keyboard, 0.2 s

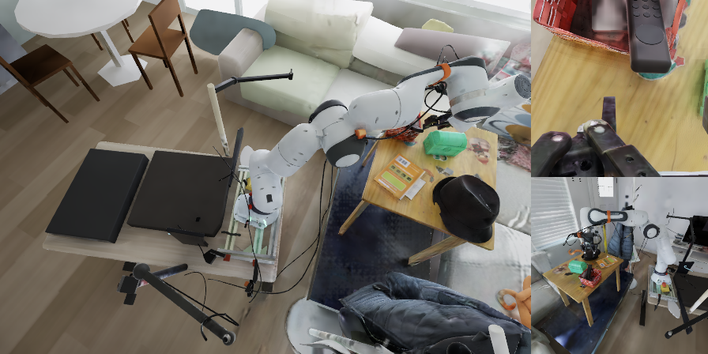R 670 790 659, -5 93 38, 100 5 1, 57. Camera 1499, 0 88 48, 100 0 0

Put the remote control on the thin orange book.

> f1 x1
